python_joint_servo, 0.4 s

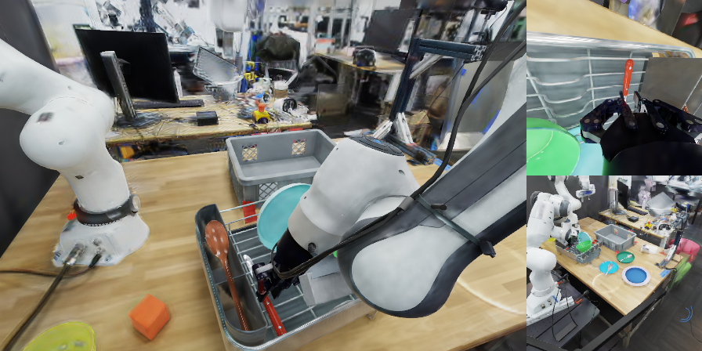R joints 23 42 21 -116 1 174 26, 454 481 83, 7 37 -93, -17 92 35, 28. Camera 186 576 545, 80 -23 -56, -27 -96 2
arm.servo_j([0.407, 0.734, 0.364, -2.033, 0.016, 3.034, 0.449])
arm.gripper.move(0.028)

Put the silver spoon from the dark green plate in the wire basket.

arm.servo_j([0.287, 0.503, 0.460, -2.129, 0.056, 2.884, 0.437])
arm.gripper.move(0.027)
